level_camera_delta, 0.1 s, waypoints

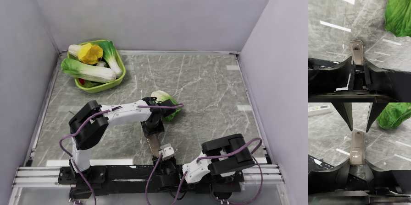R 49 951 283, -38 32 87, 92 0 40, 49. L 19 902 368, -3 99 17, 96 -2 28, 41. Camera 969, 2 86 51, 100 -3 0

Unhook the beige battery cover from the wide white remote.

R501500500500501499489 L495508506502491504499
